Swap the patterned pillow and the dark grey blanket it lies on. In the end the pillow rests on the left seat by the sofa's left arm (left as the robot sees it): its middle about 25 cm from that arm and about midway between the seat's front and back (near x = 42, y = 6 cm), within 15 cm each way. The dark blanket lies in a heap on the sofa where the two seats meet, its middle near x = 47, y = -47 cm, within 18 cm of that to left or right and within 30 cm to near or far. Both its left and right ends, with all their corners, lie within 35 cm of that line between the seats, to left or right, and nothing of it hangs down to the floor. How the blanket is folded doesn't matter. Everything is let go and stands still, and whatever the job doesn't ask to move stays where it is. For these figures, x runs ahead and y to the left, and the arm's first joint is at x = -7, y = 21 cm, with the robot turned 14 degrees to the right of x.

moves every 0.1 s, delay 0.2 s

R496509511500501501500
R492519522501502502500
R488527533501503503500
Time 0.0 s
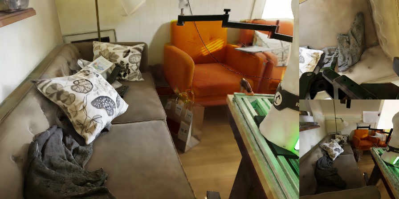C530 R491497351489599506477504403088e618427354

R490525532502503503500
R489526534502502503500
R488526535503502504500
R487529539503502505500
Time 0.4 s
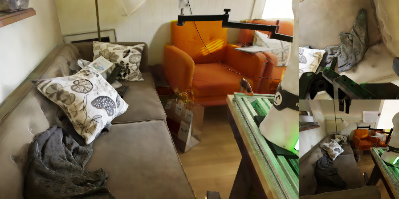C530 R489503357488599507474503404088e617426354

R491524533503502504500
R491525534502502504500
R490525535503502504500
R488528539503502504500
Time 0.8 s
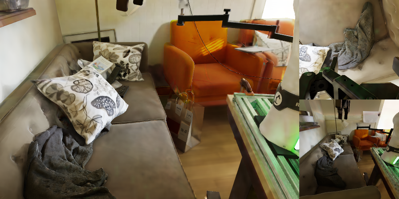C530 R485511367485598509470504405088e613425354

R491523533502501503500
R490525534502501503500
R489526535503501504500
R488529539503502504500
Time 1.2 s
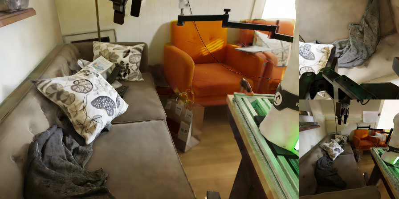C530 R482518375482598510467504406088e609424355

R491524532503502503500
R491525533502502503500
R489525535503502504500
R488528539503502504500
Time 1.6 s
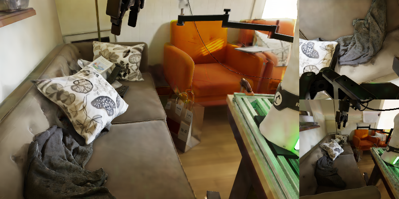C530 R479526384479597512464504407088e602423356

R491523533503501503500
R491525533502501503500
R489526534502501503500
R488529539503502504500
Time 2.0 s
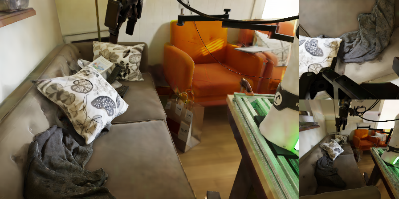C530 R475533393476596514462504408088e595422359

R491524532503501503500
R490525533502502503500
R488525534502502503500
R485526539503503504500
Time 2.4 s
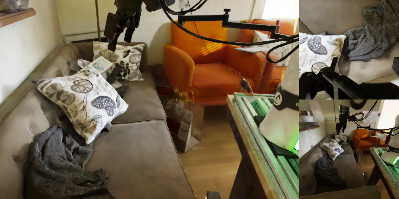C530 R473541402474595516459504409088e587422362

R487521533503502503500
R485523534502503503500
R484525535502503504500
R482527539502504504500
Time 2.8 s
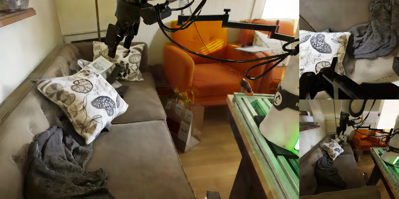C530 R470548410471594518458505410088e578423366

R485523533502504503500
R484524534502504503500
R483525535502504504500
R482527539502504505500
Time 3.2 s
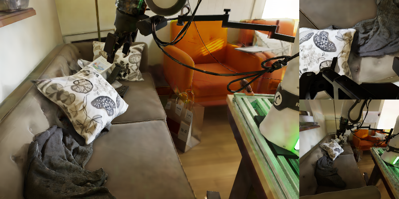C530 R467555419469593521455505411088e569426372

R485523533501504504500
R485525534501504504500
R483526536502504504500
R482528539502504505500
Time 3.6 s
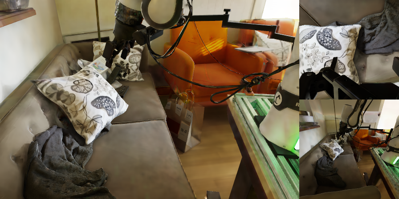C530 R464562428467592523452504412088e560430378

R485523532502503504500
R483525532502503504500
R482526534502503504500
R482528539502504504500
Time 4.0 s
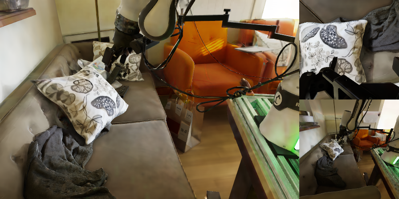C530 R461570437465590525449504414088e552436383

R485523533501503504500
R484524535501503504500
R483525536502503505500
R481528539502504505500
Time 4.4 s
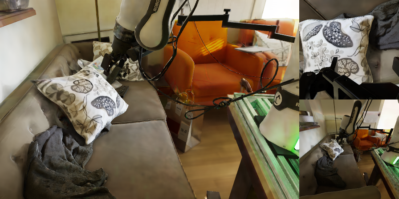C530 R458577445463589527447504415088e545443388

R484523531501503505500
R484525533501504505500
R483526535501504505500
R481528539501504506500
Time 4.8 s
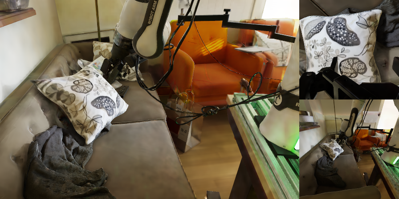C530 R454584454461587530445504417088e539450394

R483523532501504505500
R482525533501504505500
R481526534501504506500
R480527537501505506500
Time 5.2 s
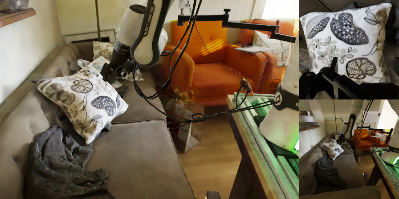C530 R452592463460586532443503418088e535459399

R483523532501504506500
R484522530501504505500
R485519526500504505500
R486516523500503505500
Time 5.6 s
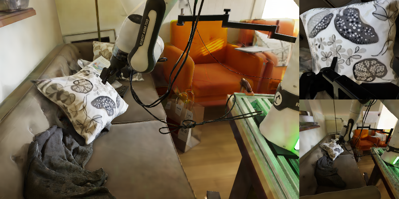C530 R448599472458584534440503420088e532468404

R487513521500503505500
R489511519500503504500
R490508516500503504500
R491507514500502504500
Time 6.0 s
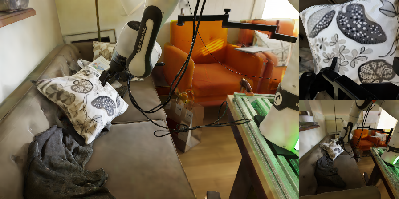C530 R446604477457583535439502421088e531475407

R492506512500502504500
R493506512500502503500
R494506512500502503500
R494504510500502503500
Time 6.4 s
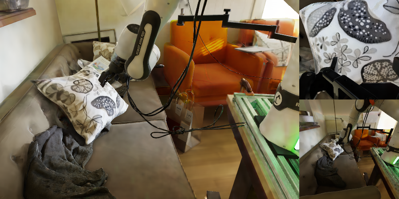C530 R444606480456582536438502421088e531479409

R495502508500502503500
R496501506500502503500
R497500505500502502500
R497499504
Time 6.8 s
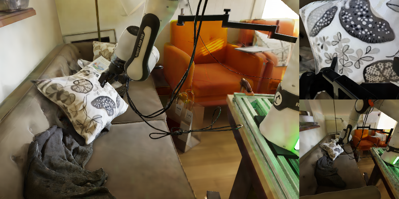C530 R444607482456582537438502422088e530481410

R497499504
R498499503
R498500501
hold
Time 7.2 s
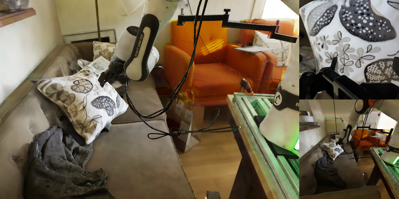C530 R443607483455581537437501423088e530482410

hold
hold
hold
hold
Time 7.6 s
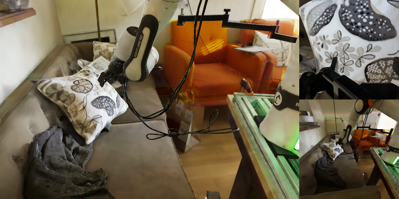C530 R443607483455581538436500423088e530483410

R494512506500500501500
R488524512501500502500
R483536517502500503500
R486533515502500502500
R483535517502500503500
R480534519502499503500
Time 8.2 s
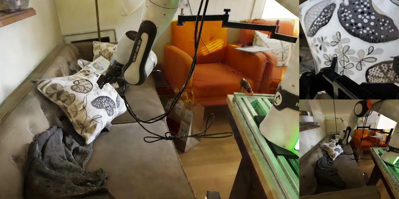C530 R440613485454580538436500423088e529489411

R478532521502499503500
R483527519
R485524518
R486520516
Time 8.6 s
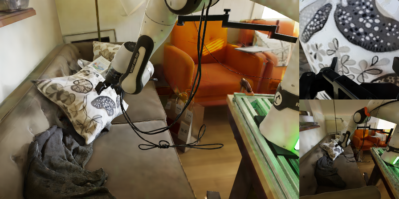C530 R436622488452578539436498424088e529502413

R486517515
R488515513
R490513511502498498500
R492512510502498498500
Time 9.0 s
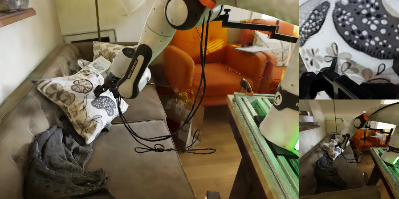C530 R432628491451578539435498424088e530512414

R493511508502498498500
R494511508
R495511507
R496510505
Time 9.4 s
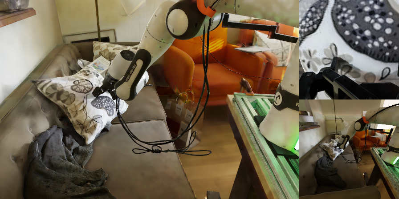C530 R430630494451577540435498424088e531519414

R498509503501498498460
R499508502500498497460
R500507501500498497460
R504508502500499496460
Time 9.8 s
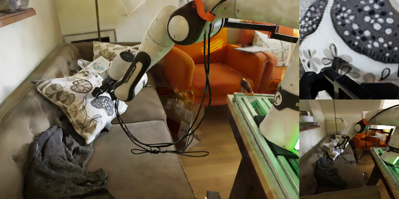C530 R428631495450576540435498424081e532523414

R507509504501499496460
R510510506501499495460
R510510506501499495460
R510510506501499495464
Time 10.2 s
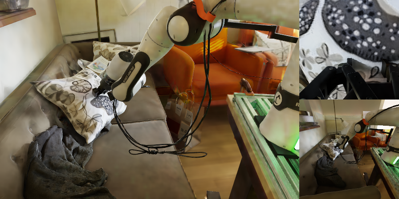C530 R426630493449576540436497423041e532523413

R510510507501499495474
R511511507501499495484
R511511506501499495493
R511511506501499495494
